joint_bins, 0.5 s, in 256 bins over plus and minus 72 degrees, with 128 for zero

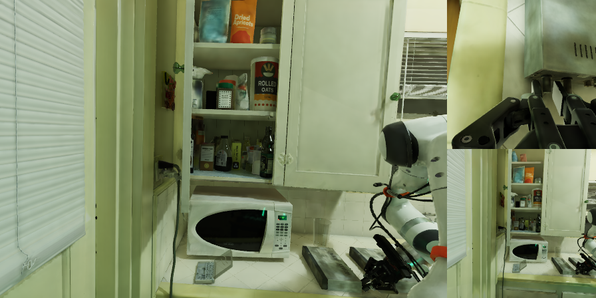R joints -31 22 -23 -129 65 122 6, 400 -314 20, 48 45 -75, 86 -41 31, 20. Camera -94 486 553, 92 -39 -6, -39 -92 4

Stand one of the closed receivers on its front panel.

128 128 128 128 128 128 128 0
